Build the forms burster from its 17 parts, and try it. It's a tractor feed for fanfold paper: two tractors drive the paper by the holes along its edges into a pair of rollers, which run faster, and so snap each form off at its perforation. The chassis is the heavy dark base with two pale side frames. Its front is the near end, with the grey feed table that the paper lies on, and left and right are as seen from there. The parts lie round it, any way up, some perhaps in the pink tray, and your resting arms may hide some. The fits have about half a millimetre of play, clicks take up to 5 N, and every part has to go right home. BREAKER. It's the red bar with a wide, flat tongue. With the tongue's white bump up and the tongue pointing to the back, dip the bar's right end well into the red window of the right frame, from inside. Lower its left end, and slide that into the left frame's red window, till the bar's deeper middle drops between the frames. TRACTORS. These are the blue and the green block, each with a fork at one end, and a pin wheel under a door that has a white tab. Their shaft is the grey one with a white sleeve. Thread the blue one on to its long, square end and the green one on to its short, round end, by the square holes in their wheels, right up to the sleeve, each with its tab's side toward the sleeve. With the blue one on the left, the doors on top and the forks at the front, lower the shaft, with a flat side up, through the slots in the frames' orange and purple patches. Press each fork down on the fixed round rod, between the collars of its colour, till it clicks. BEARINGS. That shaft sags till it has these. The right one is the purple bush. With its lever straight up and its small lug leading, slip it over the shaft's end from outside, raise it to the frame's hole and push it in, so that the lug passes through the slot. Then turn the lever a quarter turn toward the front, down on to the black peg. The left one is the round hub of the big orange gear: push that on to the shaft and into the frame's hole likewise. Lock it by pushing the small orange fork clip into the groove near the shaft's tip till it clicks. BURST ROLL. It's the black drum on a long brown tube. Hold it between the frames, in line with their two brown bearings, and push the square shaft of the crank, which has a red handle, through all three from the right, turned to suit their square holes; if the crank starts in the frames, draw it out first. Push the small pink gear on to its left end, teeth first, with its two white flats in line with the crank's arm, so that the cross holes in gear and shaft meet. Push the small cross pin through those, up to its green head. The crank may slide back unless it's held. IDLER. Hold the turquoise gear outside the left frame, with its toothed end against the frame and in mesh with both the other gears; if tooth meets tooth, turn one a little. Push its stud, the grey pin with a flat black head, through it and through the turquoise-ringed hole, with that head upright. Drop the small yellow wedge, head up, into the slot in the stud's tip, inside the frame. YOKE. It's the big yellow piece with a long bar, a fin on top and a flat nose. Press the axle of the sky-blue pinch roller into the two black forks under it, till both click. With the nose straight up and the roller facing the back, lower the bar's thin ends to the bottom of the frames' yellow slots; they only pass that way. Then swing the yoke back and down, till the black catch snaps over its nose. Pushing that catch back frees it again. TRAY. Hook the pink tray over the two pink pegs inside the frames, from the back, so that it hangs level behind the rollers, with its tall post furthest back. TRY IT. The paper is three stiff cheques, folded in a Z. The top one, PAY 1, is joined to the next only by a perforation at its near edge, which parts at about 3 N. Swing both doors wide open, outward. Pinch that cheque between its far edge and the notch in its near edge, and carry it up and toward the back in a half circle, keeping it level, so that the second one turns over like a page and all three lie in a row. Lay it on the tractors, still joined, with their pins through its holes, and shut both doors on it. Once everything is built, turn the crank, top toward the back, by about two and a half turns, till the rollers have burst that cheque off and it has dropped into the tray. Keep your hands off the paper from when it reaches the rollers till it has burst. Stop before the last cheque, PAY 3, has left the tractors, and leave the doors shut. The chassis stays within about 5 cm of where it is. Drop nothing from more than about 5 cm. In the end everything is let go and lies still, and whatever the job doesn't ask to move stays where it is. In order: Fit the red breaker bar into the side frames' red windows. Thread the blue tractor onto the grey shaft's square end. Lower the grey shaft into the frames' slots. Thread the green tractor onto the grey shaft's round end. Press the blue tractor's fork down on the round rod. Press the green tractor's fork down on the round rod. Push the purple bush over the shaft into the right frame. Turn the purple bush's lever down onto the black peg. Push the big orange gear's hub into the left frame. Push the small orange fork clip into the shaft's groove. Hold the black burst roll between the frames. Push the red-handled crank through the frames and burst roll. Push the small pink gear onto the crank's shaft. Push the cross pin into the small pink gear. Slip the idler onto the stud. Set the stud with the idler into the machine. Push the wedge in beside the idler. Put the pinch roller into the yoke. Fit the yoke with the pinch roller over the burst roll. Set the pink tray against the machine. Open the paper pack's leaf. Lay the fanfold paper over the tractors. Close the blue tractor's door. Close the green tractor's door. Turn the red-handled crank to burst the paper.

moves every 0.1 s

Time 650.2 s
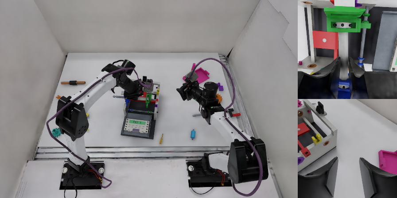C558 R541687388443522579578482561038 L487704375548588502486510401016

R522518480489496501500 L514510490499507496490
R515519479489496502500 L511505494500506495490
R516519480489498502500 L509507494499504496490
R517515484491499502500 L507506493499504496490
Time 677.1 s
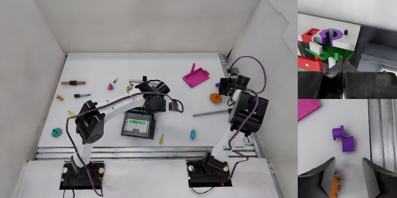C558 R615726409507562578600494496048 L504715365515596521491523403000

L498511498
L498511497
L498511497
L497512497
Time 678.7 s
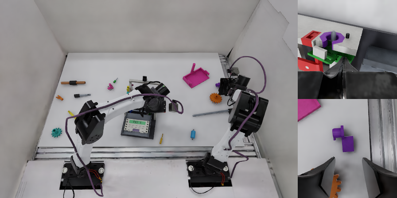C558 R615726409507562578600494496048 L505717366517596524492526404000

L496516494496501502500
L496516494496501502500
L496516494496501502500
R500504504501497502500 L496511494496501502500
R500509508502495503500 L496506494496501502500
R500513513503494503500 L496501493496501502500
R501516516503493503500 L496497493496501502500
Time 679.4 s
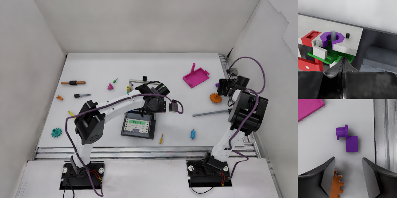C558 R613729409503563578600497499048 L504717366516596524492526404000

R504511516504495501500 L496497494496501502500
R507503519506496499500 L497497494497501501500
R508499519506498498500 L498498495497501500500
R509501519505498498500 L499498496
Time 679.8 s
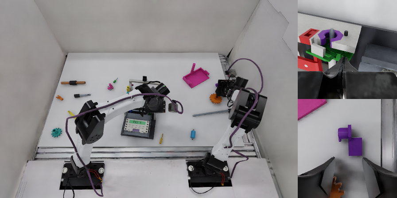C558 R612732411499562578600499501048 L504717365515596523491524403000

R508502519504499498500 L499498496
R507502519504499498500 L499498497
R506502519504499498500 L500498497
R505502517504499498500 L500498498
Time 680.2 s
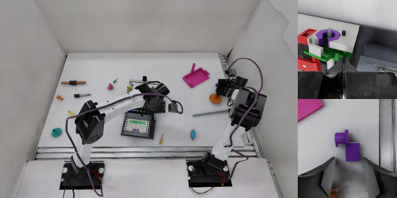C558 R613733413500562579600499501048 L504717364515597521491523403000

R505502514503499498500
R505502512
R505502510
R505502510
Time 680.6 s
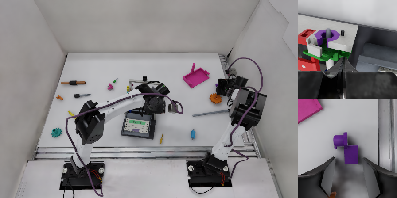C558 R614733414500561580600498501048 L504717364515597520490522403000

R504502510
R503502508
R502502504
R501502501
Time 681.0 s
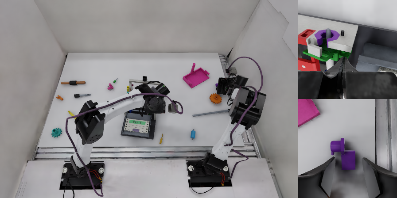C558 R615733417501559581600497501048 L504717364515597520490522403000

R500502500
R500502499
R499502499499499500460
R499502498499499500460
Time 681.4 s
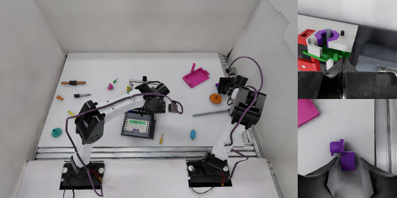C558 R615733417501559581600497502030 L504717364515597520490522403000

R499502498499500501463
R499502498499500501478
R498502498499500501478
R498503498499500501478
R498503498
R499503497
R499502498
R499502498
R498502498
R498502498
R498502498
R499502498
R499502498
R499502498
R499502498
R499502498
R499502498
R498502498
R499502498
R499502498
R499502498
R498502498
R498502498
R499502498
R499502498
R499502498
R499502498
R499502498
R499502498
R499494498 L500494501
R499485499 L500489500
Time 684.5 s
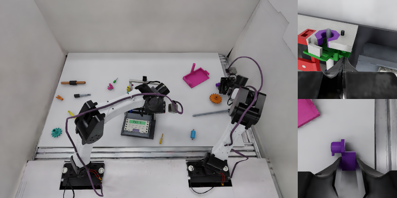C558 R615733417500559581600497502023 L504716364515597520490522403000

R491474500499499502490 L498481499
R483463502499499503490 L495476497
R474454506501498503490 L485477491500500501540
R467446512504498503490 L478480486499500501540
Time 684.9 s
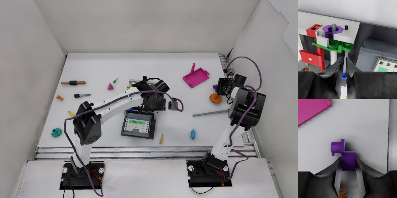C558 R608732413494566575600504504023 L503709363518596522491524403023

R469440518508498502490 L474484484499500502540
R472434521510499502490 L474489485496497501513
R474431522512500501490 L476494489494494500508
R473429523512500502490 L478496492493491498500
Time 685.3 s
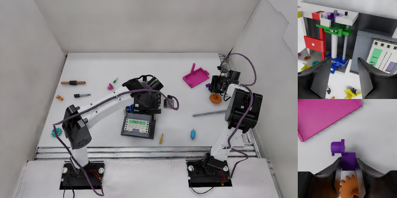C558 R595726412487569572599512507023 L498700361521595524493525404050

R470429521513500502490 L482498493492490498500
R470430520513500502490 L486498492492490498500
R470431517513501502490 L491499493492490497500
R482440518513502500490 L495502494493493499500
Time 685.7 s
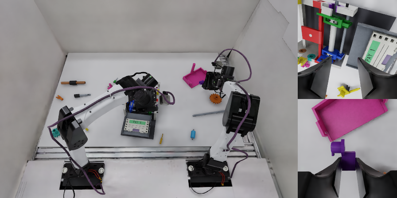C558 R583718411480568570598518510023 L494697360523595521502521402050

R482440517513502501490 L496499497494493498500
R480439516513502501490 L497495498495493497500
R474435514512501502490 L498492499495492496500
R469430512513501502490 L497488500495491494500
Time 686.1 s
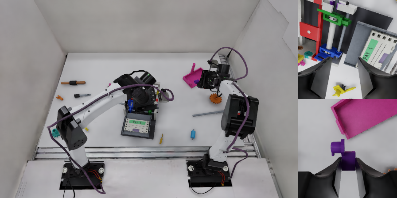C558 R574713409476569568597524511023 L493695360524595520508518402050

R467429510513500503490 L497485499494490493500
R469432507513501503490 L497484499494489493500
R470435504512502504490 L497480499493487492500
R470436502511502504490 L497479498492486491500
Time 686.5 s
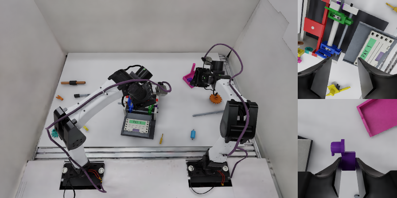C558 R561705405470568566595529513023 L493689361529594519518515403050

R469436501511502504490 L496478498491485490500
R470435500511501504490 L495477497490485490500
R471436498512501505490 L495476497490485489500
R471437496511501505490 L496476496489485489500
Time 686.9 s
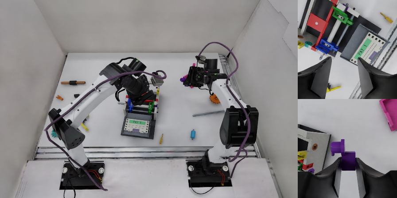C558 R550697400464569563593535515023 L491680362536591519532507406050

R471438493511502506490 L496477495489485489500
R471438491510502506490 L497478495489485489500
R471438490511502506490 L498478495489485489500
R473439488510502506490 L499478494489485488500
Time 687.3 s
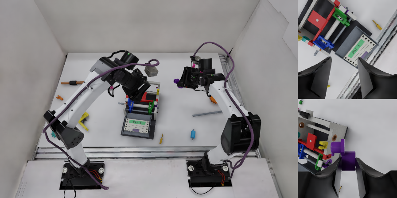C558 R540690392459569560590541515023 L490672362543588519545497411050

R474439487510502507490 L499477495489485487500
R476441486510502507490 L500478495488486487500
R477442484510502507490 L500476495488485486500
R477442482509501508490 L502474495487485485500
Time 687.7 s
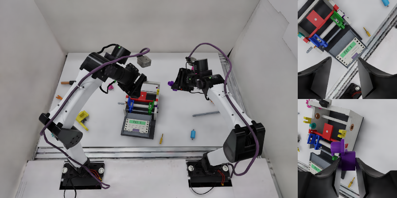C558 R532684384454569557588546516023 L489664362550584519555486418050

R482446489510502507490 L503481495488487487500
R485448490510502507490 L503477495487487485500
R486450489510502507490 L504475496486486484500
R486452489510502506490 L505468497486484481500
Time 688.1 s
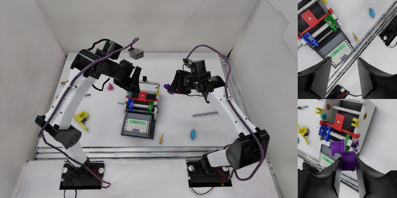C558 R526679374450569552585551515023 L488655361560578520564469429050

R487451491511502506490 L506466497485484479500
R493455500513503505490 L507467496484484478500
R497460508513503505490 L508465497483485477500
R500463513514504504490 L511462500484486476500
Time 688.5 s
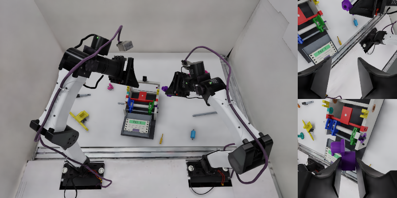C558 R523676370448569551584553514023 L488645360570569521567449446050

R500464514514503503490 L513459503485487475500
R499464514514503503490 L514461505484488475500
R500464515515503503490 L514461506484489475500
R499467514514502503490 L516465509482490476500
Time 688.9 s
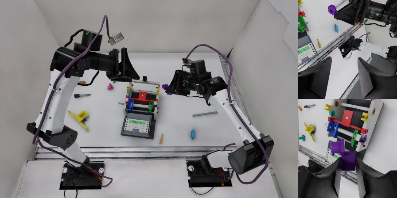C558 R523672371448566554584553515023 L489634360580556522560429463050

R499475511511501503490 L517468512482490476500
R498485509508501502490 L523486521481492481500
R499494507504500501490 L527504529480493485500
R499500504 L526515529483495490500
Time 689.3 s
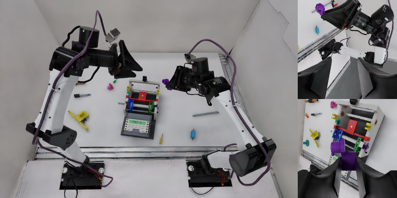C558 R523667373448560560583553519023 L493628362586546522550416481050

R499502501 L527531532485497496500
R499503500 L527539533488499500500
R500503500 L529549535490500503500
R500503499 L526545530491500503500
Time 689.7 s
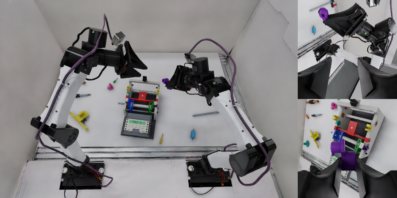C558 R523666374448560561583553519023 L498635368586547519550414491050

R500503499 L526548527492500504500
R499503499 L525549526494499505500
R500503499 L525552526494499506500
R499503499 L524550525494499506500
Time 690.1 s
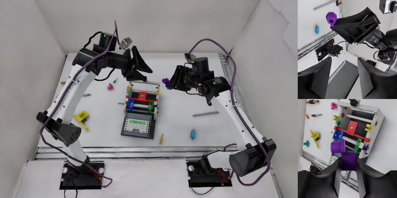C558 R523666374448560561583553519023 L502644371584551516553415495050

R499503499 L524547525495499505500
R499503499 L523541522496499504500
R500503499 L522537519497499503500
R500502499 L521535518497499503500
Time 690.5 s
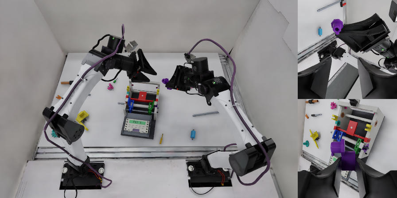C558 R523667374448560561583553519023 L506651373583554515555416496050

L519534517497499503500
R500501498 L518532517497499503500
L517532516496499503500
L516532515496499503500
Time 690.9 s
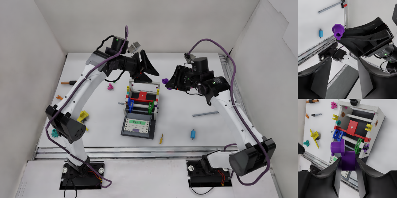C558 R523667374447560560582553519023 L509653375583554515556417496050

L516532514496499503500
L515531513496499503500
L514530512496499502500
L512529512496499502500
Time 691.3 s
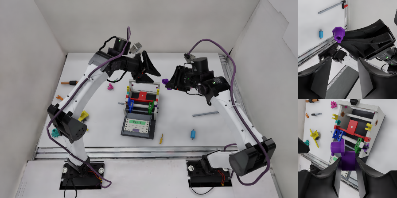C558 R523667373447560560583553519023 L510655375582555515556417497050

L511527512497499502500
L510524511497499502500
L510523511497499502500
L510524510497499502500
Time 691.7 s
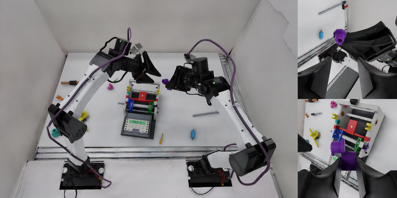C558 R523667373447560560583553519023 L511656376582555515556417497050

L509522509497500502500
L506516507498500502500
L502506504
L500497501
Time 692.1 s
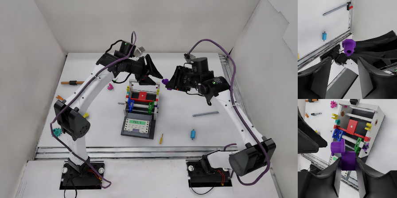C558 R523667373447560560583553519023 L513663378581558513558419500050

L499493499
L499494498
L499494498
L499494498
L499494498
L499494498
L499494498
L499494498
L499494498
L499495498
L499495498
L499495499
L499495499
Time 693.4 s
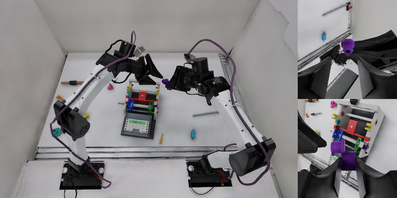C558 R523667373447560560583553519023 L513662378581557513558418500050

L499497499
hold
hold
L500502499
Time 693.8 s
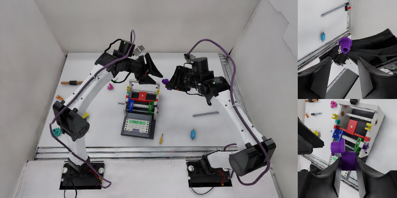C558 R523667373447560560583553519023 L513661378581556514557418499050

L500503500
L500503500
L504505500
L509507501499501499500
L513509502
L516511504
L517514506
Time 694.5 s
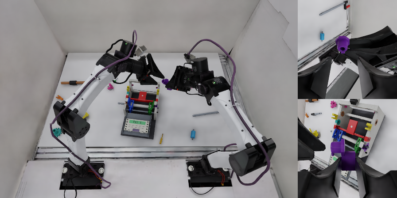C558 R523667373447560560583553519023 L515660377582556513556418496050

L517517509499499499500
L517520512
L516523513497498500500
L514526513496498501500
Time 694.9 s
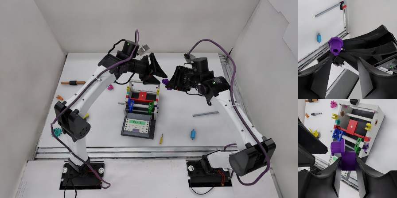C558 R523667373447560560583553519023 L518659377584553514554416493050

L514529513495498502500
L514529513495498502500
L514528513495497502500
L512525512496497502500
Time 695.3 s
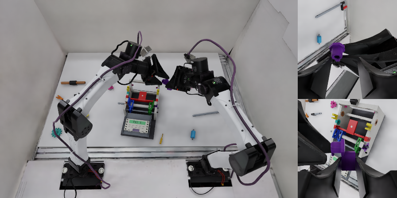C558 R523667373447560560583553519023 L520662377583554513555416494050

L510522511496497502500
L508521510497498501500
L507520510496498501500
L507521510496498501500
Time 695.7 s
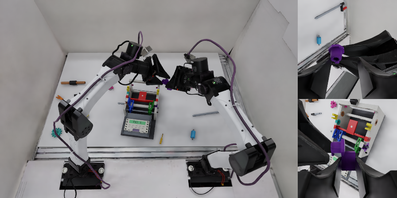C558 R523667373447560560583553519023 L521662378583553514554416494050

L506522509496498502500
L505521508496498502500
L503516505497499502500
L501508502
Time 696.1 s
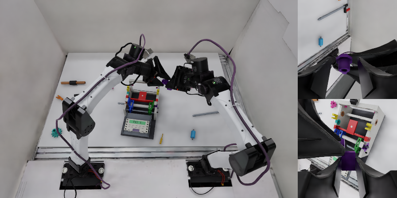C558 R523667373447560560583553519023 L522667380582555513556417498050

hold
L500497499
L500497499
L499498499
L499498499
L499498499
L499498499
L499498499
L499498499
L499498499
L499498499
L499498499
L499498499
L500498499
L500498499
L500498499
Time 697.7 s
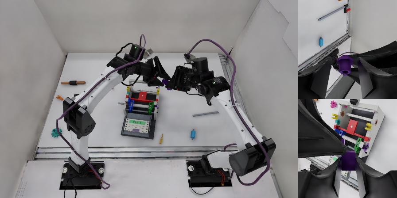C558 R523667373447560560583553519023 L523668380582555513556417498050

L500498499500500500460
L500498499500500500460
L500498499500500500463
L499499500500500500474
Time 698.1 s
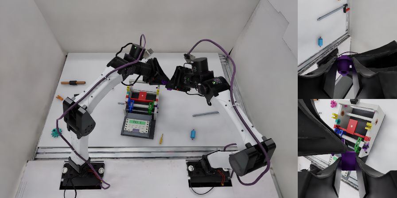C558 R523667373447561560583553519023 L523668380583555513556417498027

L499499500500500500474
L499499500500499500474
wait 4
R500500501500501500514
R500500501500501500513
R500500501500501500512
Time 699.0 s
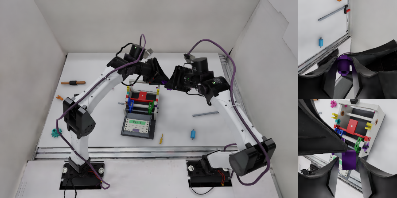C558 R523667373447561560583553519034 L523668381582555514556417498027

L499499499
L500499498
L500498498
L500498499
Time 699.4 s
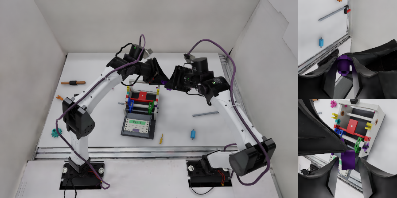C558 R523667373447561560583553519035 L522668380582556514556417498027

R504495496
R508491492
R512487487
R514486484
R515484484
